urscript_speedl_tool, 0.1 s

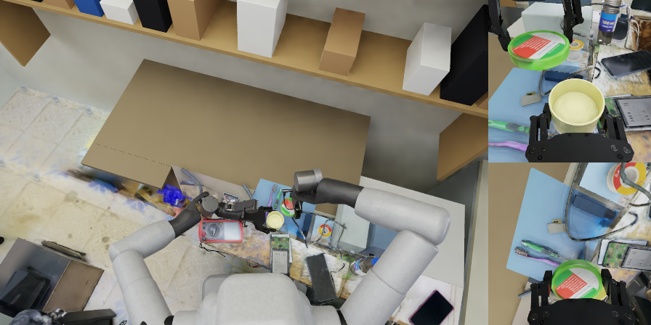R 185 1093 344, 0 100 0, 12 0 -99, 68. L 115 1164 305, 94 31 -13, -13 0 -99, 64. Camera 1245, 0 90 43, 100 0 0

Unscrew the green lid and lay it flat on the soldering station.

speedl(in_tool([0.140, -0.068, -0.012, 0.02, -0.01, 0.69]), a=5) # right
rq_move(157) # right
speedl(in_tool([0.000, 0.000, 0.000, 0.00, 0.00, 0.00]), a=5) # left
rq_move(177) # left
